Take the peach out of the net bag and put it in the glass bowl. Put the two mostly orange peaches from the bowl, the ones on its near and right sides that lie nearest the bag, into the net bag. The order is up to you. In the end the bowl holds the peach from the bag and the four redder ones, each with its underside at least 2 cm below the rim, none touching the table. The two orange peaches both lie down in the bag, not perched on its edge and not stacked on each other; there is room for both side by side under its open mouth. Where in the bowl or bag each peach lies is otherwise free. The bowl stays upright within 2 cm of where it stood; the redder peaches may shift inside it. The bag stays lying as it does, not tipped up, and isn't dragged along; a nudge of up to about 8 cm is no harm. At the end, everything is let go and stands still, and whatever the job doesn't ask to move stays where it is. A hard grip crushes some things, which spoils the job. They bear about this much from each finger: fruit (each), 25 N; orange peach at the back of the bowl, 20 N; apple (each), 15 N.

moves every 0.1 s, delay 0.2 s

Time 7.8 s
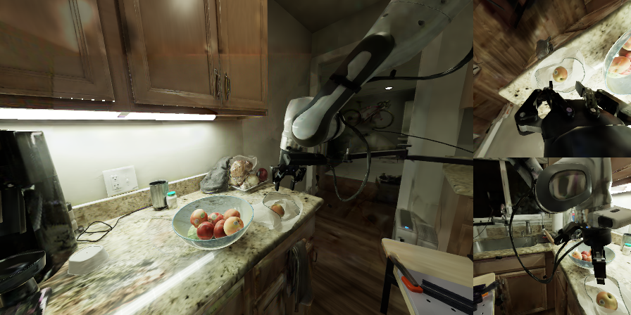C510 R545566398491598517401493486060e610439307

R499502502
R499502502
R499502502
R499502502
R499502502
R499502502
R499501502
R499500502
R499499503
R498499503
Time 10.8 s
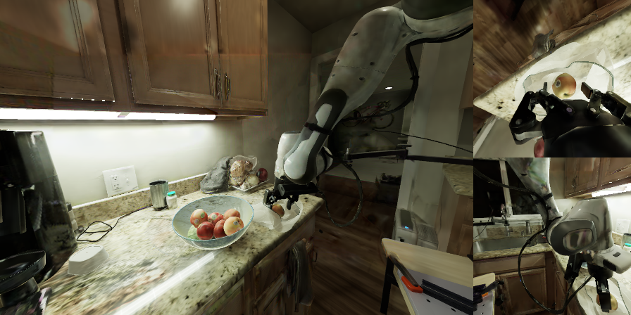C510 R541595405492598519402496480084e592450326

R494506504
R495502501500500502476
R496499499499500502476
R497499498499500502479
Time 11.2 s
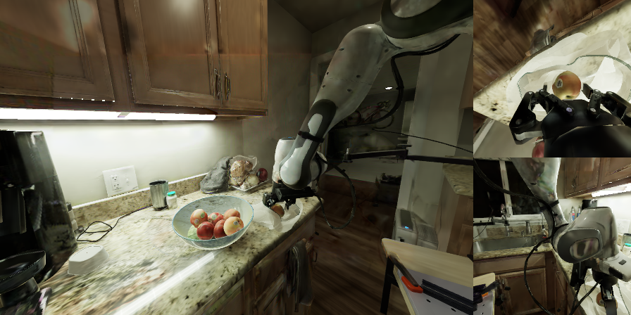C510 R540598408493598520402497480080e589453330

R498499498499500502489
R499499498
R500500497
R500500497
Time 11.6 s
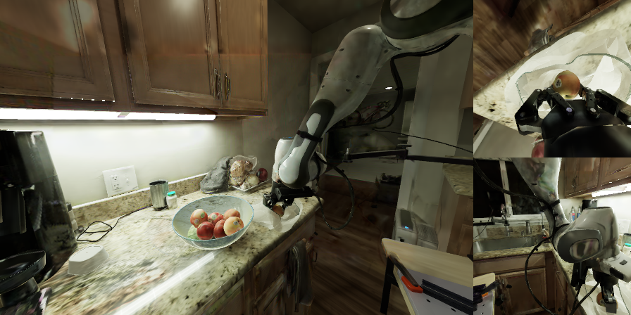C510 R539598408491598519402495480060e589453331

R500500497
R501500498
R501500498
R501500498
R501500498
R502500498
R502500498
R501500498
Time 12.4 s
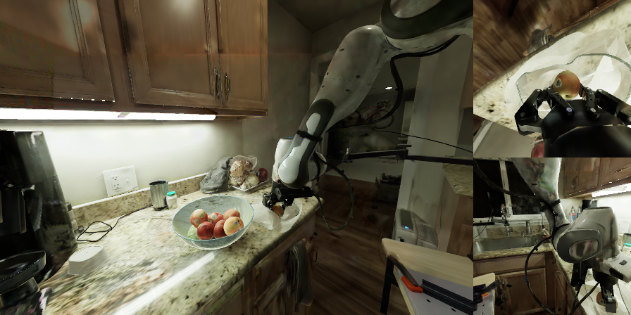C510 R539598408490598519402494480060e589453331

R501500498
R501500499
R501500499
R501500499
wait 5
R501499499500500500505
R501499499500500500505
R500499500500500500496
R499498502501500500494
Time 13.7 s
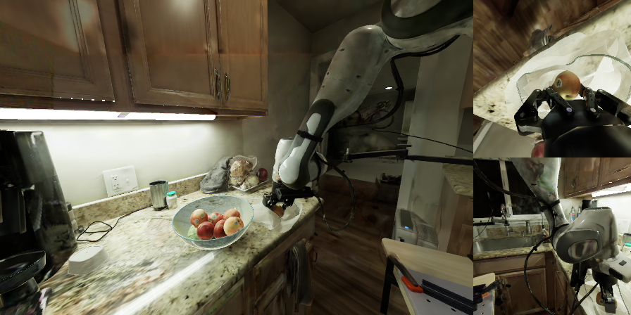C510 R540599407491598518402495480065e590453331

R498497503
R499498502
R499498502
R499498502
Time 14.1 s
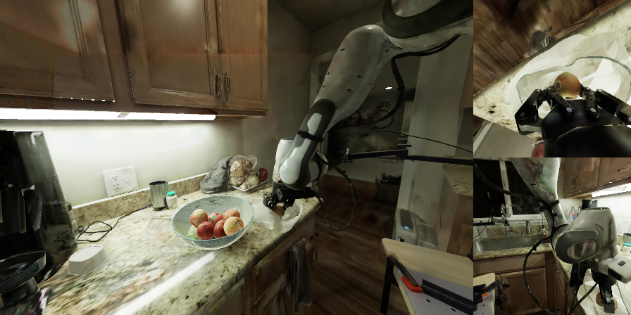C510 R540598407491598518402494480059e590453330

R499498502
R499498503
R499499503
R500499502
R500499502
R500500502
